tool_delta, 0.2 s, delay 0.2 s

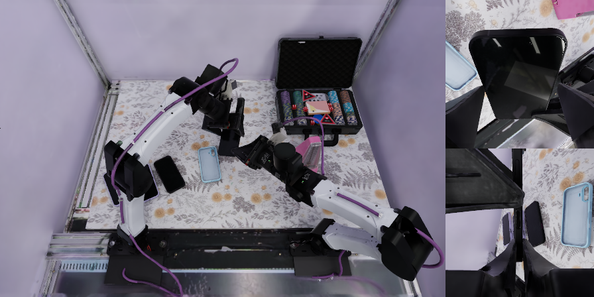R 35 744 421, -65 23 72, 52 83 19, 8. L 17 731 485, 52 83 19, 83 -45 -33, 86. Camera 965, -1 87 50, 100 1 0

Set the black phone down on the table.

R500500500500500500492 L501499501500500499499
